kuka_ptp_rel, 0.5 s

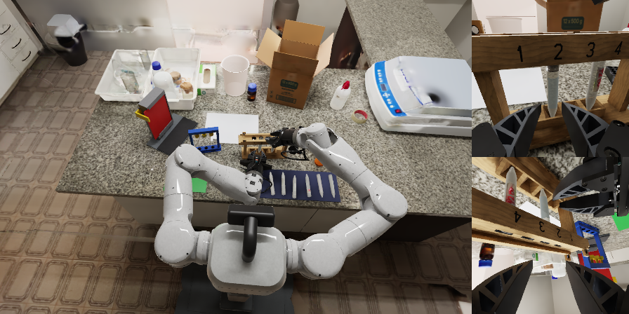R joints 4 -32 -1 -97 -91 -41 -15, 535 -78 182, 44 66 -61, -78 62 11, 40. L joints -4 -80 36 -106 -101 -34 80, 519 -40 60, 96 -11 -27, -11 -99 0, 35. Camera -166 30 1079, 54 3 -84, 8 -100 1

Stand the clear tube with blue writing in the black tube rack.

R: PTP_REL {A1 2.68, A2 -2.63, A3 -2.33, A4 3.37, A5 -10.02, A6 1.16, A7 -9.34}
R: GRIP(39.7)
L: PTP_REL {A1 -0.66, A2 -0.52, A3 0.65, A4 -0.06, A5 -0.51, A6 -0.62, A7 -0.02}
L: GRIP(35.8)
